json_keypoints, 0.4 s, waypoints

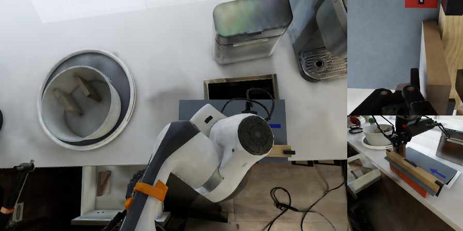R 506 -147 165, 2 30 -95, -100 -4 -3, 40. Camera 456 -173 881, 17 17 -97, 9 -98 -16
{"arm": {"points": [503.3, -183.2, 279.7, 535.7, -146.3, 166.1, 475.4, -148.4, 164.3]}}

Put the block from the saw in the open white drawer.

{"arm": {"points": [516.4, -242.4, 248.8, 541.8, -153.4, 166.8, 482.1, -156.5, 166.7]}}
